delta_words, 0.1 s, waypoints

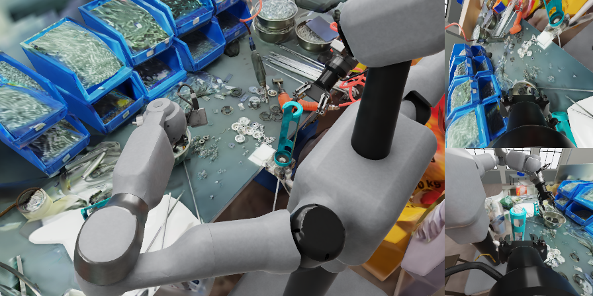R 211 814 763, -61 58 -54, -67 0 75, 67. L -122 857 766, 3 79 62, 22 59 -77, 57. Camera 1016, 0 78 63, 100 0 0

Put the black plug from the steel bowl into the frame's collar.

R left 17 down 21 near 18 tipnear 1 open 1 L left 49 down 30 away 19 tipnear 10 ccw 14 tipright 18 close 1
